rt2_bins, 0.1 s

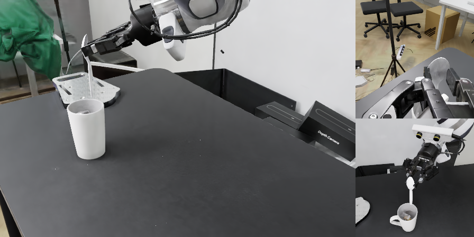R 498 402 271, -67 64 -38, 69 72 1, 28. Camera 168 -336 521, 54 70 -47, 79 -61 0

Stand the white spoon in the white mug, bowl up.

0 128 128 129 128 128 128 254
